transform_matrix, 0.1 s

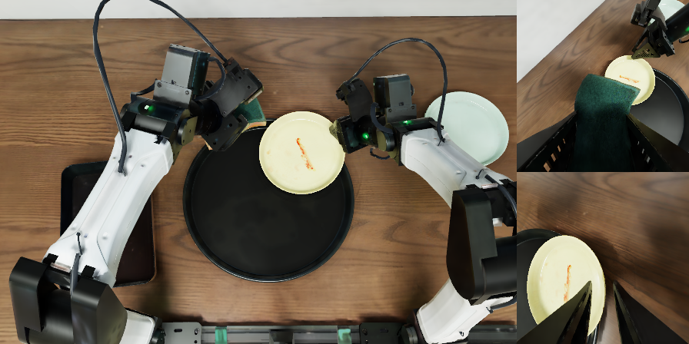R 425 -130 68, 44 39 -81, 46 -87 -17, 29. L 384 85 205, 43 -44 -79, -77 -64 -7, 53. Camera 29 38 894, 34 1 -94, 0 -100 -1
right matrix: 0.769 0.463 0.439 0.425 0.302 -0.870 0.389 -0.130 0.563 -0.166 -0.810 0.068; gripper: 0.029
left matrix: 0.474 -0.767 0.432 0.384 -0.635 -0.638 -0.436 0.085 0.610 -0.067 -0.790 0.205; gripper: 0.053

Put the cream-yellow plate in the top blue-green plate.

right matrix: 0.789 0.458 0.411 0.423 0.306 -0.872 0.383 -0.129 0.533 -0.176 -0.828 0.052
left matrix: 0.473 -0.768 0.431 0.384 -0.635 -0.637 -0.438 0.084 0.611 -0.067 -0.789 0.205; gripper: 0.013
